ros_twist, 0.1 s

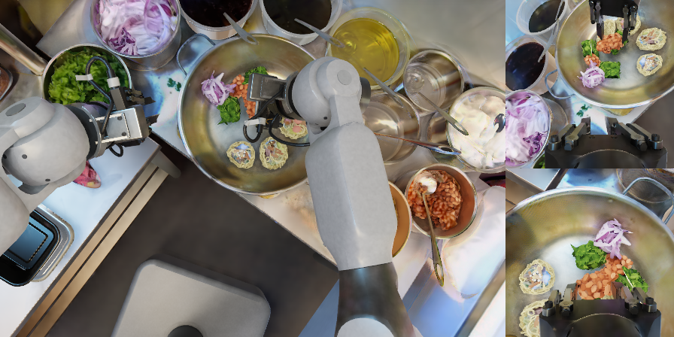R 668 51 83, 4 29 -96, 96 24 12, 47. L 576 220 189, 43 -16 -89, -80 -52 -29, 21. Camera 448 54 949, 11 -5 -99, 33 -94 8

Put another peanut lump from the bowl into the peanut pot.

right_twist: {linear: {x: -0.002, y: 0.000, z: -0.009}, angular: {x: 0.00, y: 0.00, z: 0.00}}
right_gripper: {position: 0.041}
left_twist: {linear: {x: 0.000, y: 0.000, z: 0.000}, angular: {x: 0.00, y: 0.00, z: 0.00}}
left_gripper: {position: 0.020}
